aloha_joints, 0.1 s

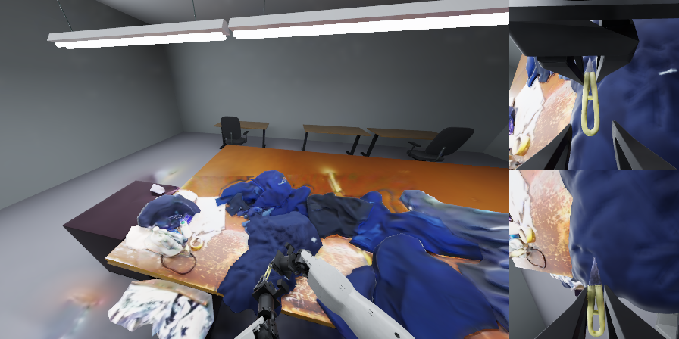R joints -12 -30 39 95 -118 -24 -48, 518 -32 172, 30 53 -79, -39 -69 -61, 16. L joints 3 27 -58 -101 4 37 -38, 455 0 171, 89 -9 -44, -38 -69 -62, 40. Torso joints -102. Base. Camera 150 59 943, 86 0 -51, 0 -100 1
[0.049, 0.479, -1.017, -1.759, 0.066, 0.647, -0.663, 0.45, -0.207, -0.518, 0.688, 1.662, -2.066, -0.418, -0.835, 0.18, -0.102, 0.000, 0.000, 0.000]

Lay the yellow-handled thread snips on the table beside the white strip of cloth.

[0.058, 0.473, -1.017, -1.743, 0.066, 0.641, -0.657, 0.45, -0.207, -0.518, 0.688, 1.662, -2.066, -0.418, -0.835, 0.00, -0.102, 0.000, 0.000, 0.000]
